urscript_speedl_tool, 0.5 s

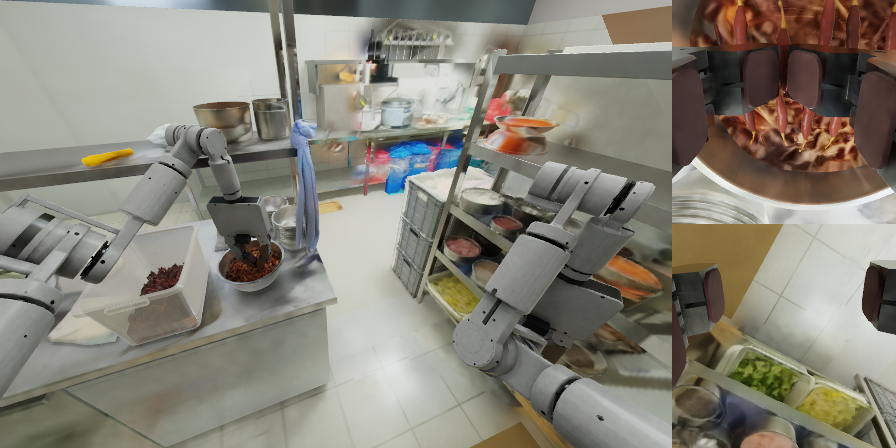R 452 623 304, 1 100 1, -75 0 67, 101. L -292 598 597, 1 100 9, -100 1 5, 13. Base. Camera 683, 0 58 82, 100 1 0

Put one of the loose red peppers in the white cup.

speedl(in_tool([0.000, 0.000, 0.000, 0.00, 0.00, 0.00]), a=5) # right
rq_move(0) # right
speedl(in_tool([-0.010, -0.002, -0.062, -0.06, -0.10, -0.16]), a=5) # left
rq_move(223) # left
set_base([0.000, 0.000, 0.000])
